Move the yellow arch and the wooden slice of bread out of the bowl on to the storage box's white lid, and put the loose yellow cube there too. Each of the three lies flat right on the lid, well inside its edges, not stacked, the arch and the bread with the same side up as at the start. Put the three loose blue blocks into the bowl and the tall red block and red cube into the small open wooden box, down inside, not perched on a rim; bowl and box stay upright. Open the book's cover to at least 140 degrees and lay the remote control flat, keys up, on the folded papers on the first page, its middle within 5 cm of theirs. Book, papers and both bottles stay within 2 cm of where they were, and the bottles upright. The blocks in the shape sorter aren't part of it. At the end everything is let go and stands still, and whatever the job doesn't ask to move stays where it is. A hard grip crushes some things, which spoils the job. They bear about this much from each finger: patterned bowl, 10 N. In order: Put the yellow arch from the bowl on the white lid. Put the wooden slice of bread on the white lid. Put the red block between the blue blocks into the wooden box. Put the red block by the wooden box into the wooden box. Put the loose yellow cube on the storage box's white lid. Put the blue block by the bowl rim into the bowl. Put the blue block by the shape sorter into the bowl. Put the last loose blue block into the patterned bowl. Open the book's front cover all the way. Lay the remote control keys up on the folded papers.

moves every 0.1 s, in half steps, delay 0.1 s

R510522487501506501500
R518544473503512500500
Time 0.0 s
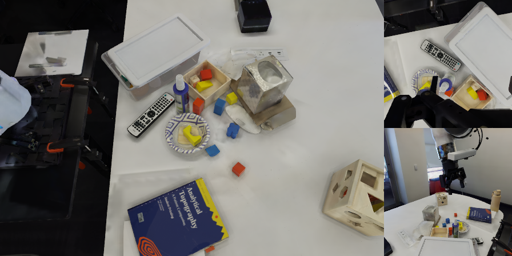C564 R469589385477597488511515598088e384485342

R527564460504518501500
R532574450504522501500
R533576448506522500494
R532576450506524500494
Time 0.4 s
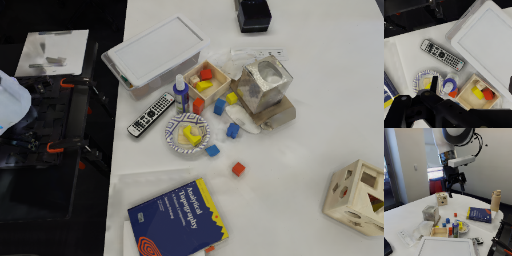C564 R473598378475596492518513597087e388486341

R529574453506524500493
R529572456507524501500
R530570457507524501500
R532570456507524501500
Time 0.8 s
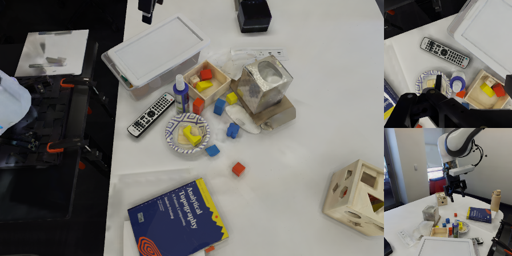C564 R478609371474596497528511595079e395487340

R532572456506524500500
R532572456506524500500
R530572457506524500494
R530572457506524500494
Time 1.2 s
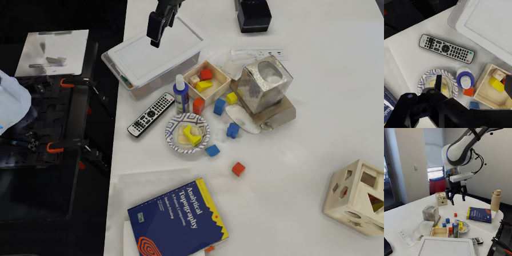C564 R482620364473596502537509592078e402490338

R532572456507524501493
R532572456507524501500
R533572454507524501500
R537570455506524500500
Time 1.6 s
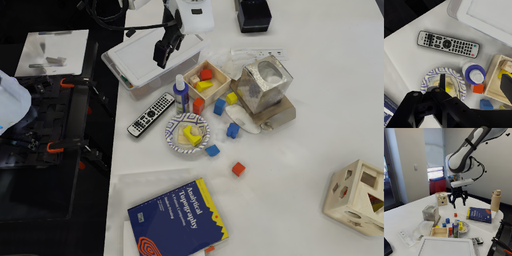C564 R485631356473596507547507588071e410493336

R540570455506522500500
R543570455507522501500
R543572455507518501494
R546572455506516500494
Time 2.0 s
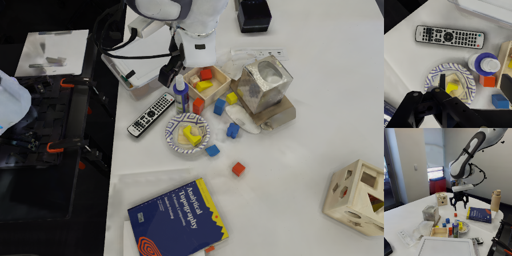C564 R489641349473596511556506582070e418498333

R546574455507514498495
R546574455507514498500
R544574454507514498500
R544576454507514498500
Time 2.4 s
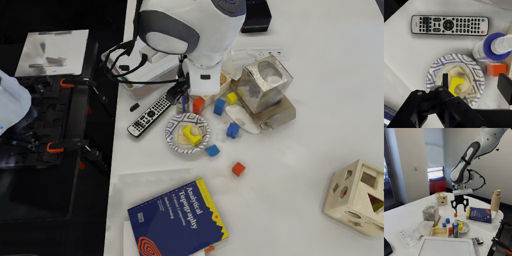C564 R493652342474595515563505578065e426505330

R544576454508516500500
R544578454508518500500
R543578458508524500492
R540576464508526500492
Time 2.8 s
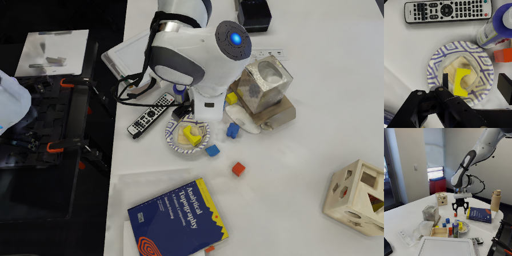C564 R498662335475595520570503571063e433512326

R533556477508520500494
R524550490507514498500
R517544500504508498500
R513540504504506498500
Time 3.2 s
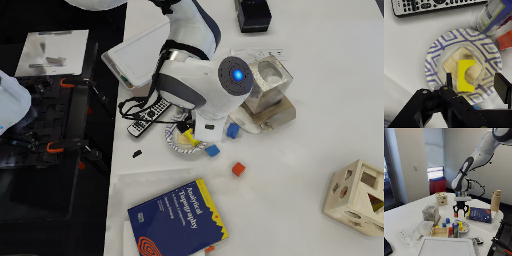C564 R500671332477594524576502565056e438519323

R511530505
R509524508
R506520508
R503516508
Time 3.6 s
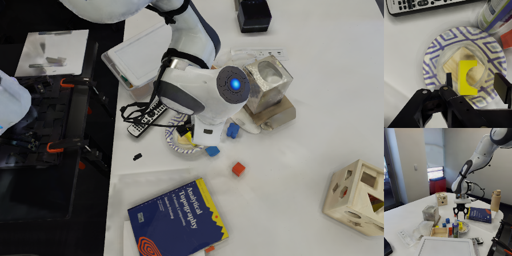C564 R499675333476594525577502564056e440522323

R502516510
R500516508
R497516509
R499514507
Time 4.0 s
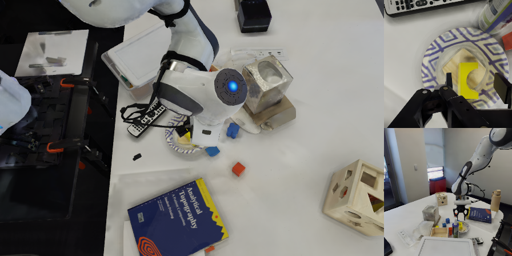C564 R498678334476594525577502563056e441523323

R499510507
R500504506
R502500504
R503500503
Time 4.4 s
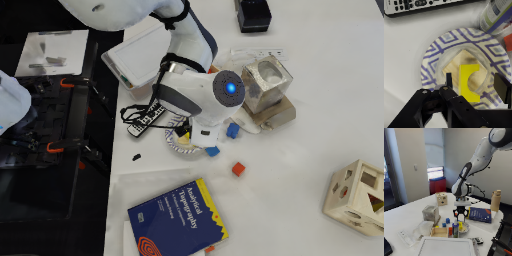C564 R498679334476594525577502563056e441524323

R503498503
hold
hold
hold
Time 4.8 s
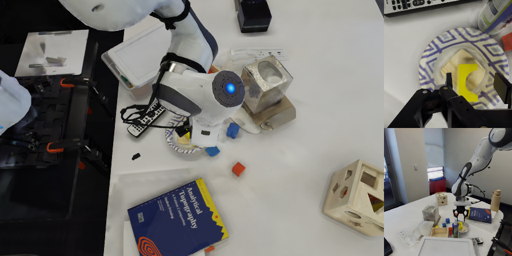C564 R499679334477594526577501563056e441524323

hold
hold
hold
hold
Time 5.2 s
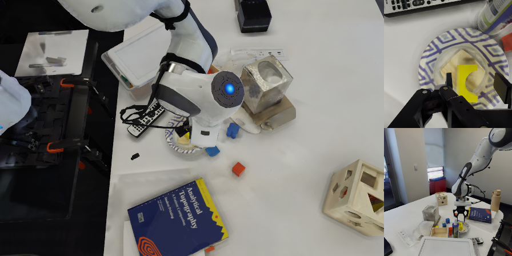C564 R498679334478594526577501563056e441524322

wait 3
R503516503
R507534504
R504552507
R500564511
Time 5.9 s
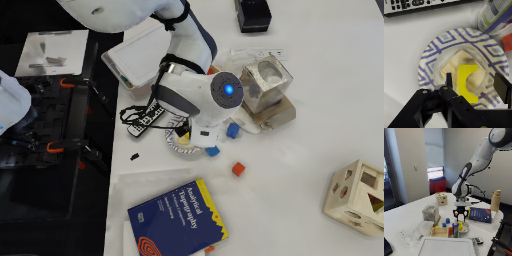C564 R498681335478594526577500563056e442525322

R499568513
R500566514
R500554511
R499542510
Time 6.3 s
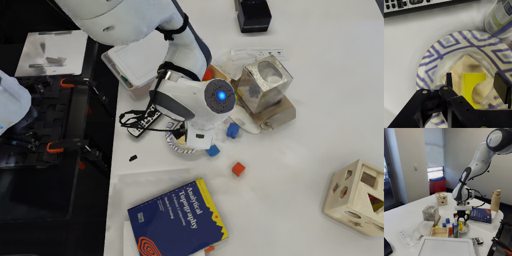C564 R495689337477594526577501563056e444530322

R504528507
R507518504
R511512503499498499460
R510510501499498499460
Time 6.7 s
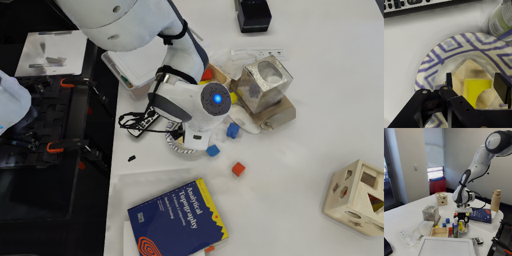C564 R494691337478594527577501563054e445532322

R510510501500498500460
R509510503500498500460
R507510501500500500465
R507510501500500500470
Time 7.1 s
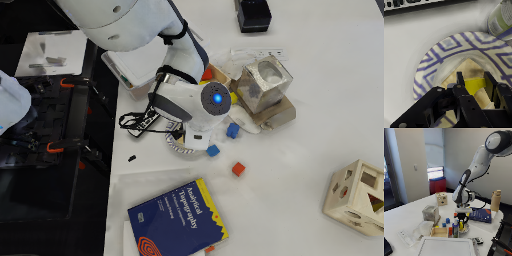C564 R495691337478594526577500564030e445532322

R506510500500500500470
R504510501500500500470
R504510501
R504510501
R504510501
R504510501
R504510501
R504510501
R507468490
R508428480
R501388482
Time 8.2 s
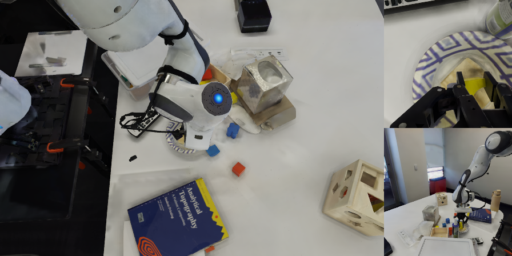C564 R496690337479594526577499564030e444530322

R487352488
R448338508
R438374510
R409382526497500506490
